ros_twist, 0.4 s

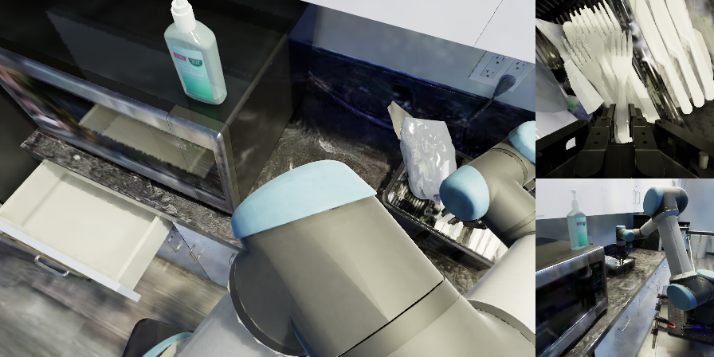R 559 -371 258, 0 0 -100, -76 -65 0, 13. Camera 158 -32 984, 48 11 -87, 23 -97 0

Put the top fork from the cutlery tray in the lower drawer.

twist: {linear: {x: -0.018, y: 0.006, z: 0.138}, angular: {x: 0.01, y: 0.01, z: 0.10}}
gripper: {position: 0.000}
